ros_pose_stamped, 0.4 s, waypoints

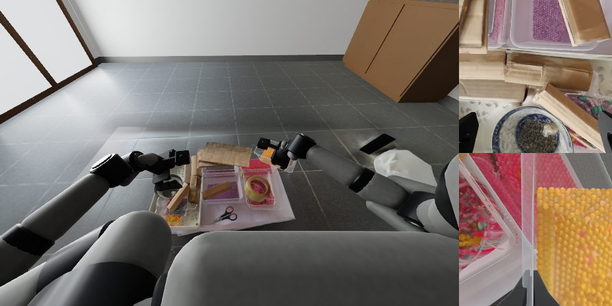R 528 -131 309, 32 16 -93, 86 -47 21, 2. L 419 255 367, 26 -40 -88, -96 -17 -21, 89. Base. Camera 64 59 853, 69 1 -72, 1 -100 -1
right_pose: {position: {x: 0.5285, y: -0.1307, z: 0.3094}, orientation: {x: 0.837, y: 0.516, z: 0.180, w: 0.017}}
right_gripper: {position: 0.0024}
left_pose: {position: {x: 0.4190, y: 0.2555, z: 0.3672}, orientation: {x: 0.727, y: -0.641, z: 0.237, w: 0.064}}
left_gripper: {position: 0.0894}
base: {forward: 0.0000, left: 0.0000, turn_left: 0.000}

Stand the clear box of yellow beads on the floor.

right_pose: {position: {x: 0.4802, y: -0.2803, z: 0.3277}, orientation: {x: 0.873, y: 0.452, z: 0.183, w: 0.023}}
right_gripper: {position: 0.0000}
left_pose: {position: {x: 0.4210, y: 0.2562, z: 0.3696}, orientation: {x: 0.727, y: -0.641, z: 0.238, w: 0.061}}
